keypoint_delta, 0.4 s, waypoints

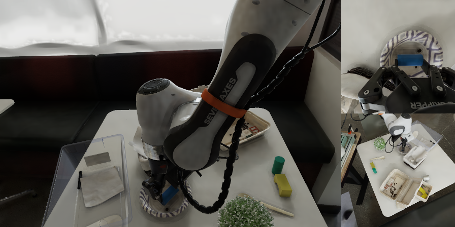R -52 546 408, 0 100 -1, -67 -1 -75, 60. Camera 581, -4 56 83, 100 8 0

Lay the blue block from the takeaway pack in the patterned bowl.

R497507496474499471528500531
